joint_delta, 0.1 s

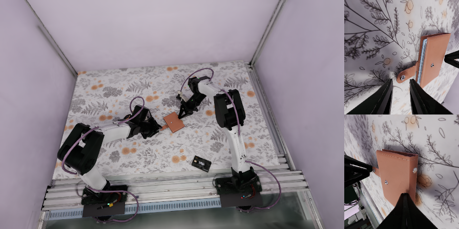R joints 17 138 106 -70 -44 -15, 367 -71 28, -33 62 -71, 32 -63 -70, 0. L joints -32 101 48 -4 19 -64, 305 50 24, 26 -56 -79, 37 -70 62, 25. Camera -119 -12 912, 50 -1 -87, -7 -100 -2

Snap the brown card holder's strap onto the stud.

R506504486519505507500 L498514492537499499499
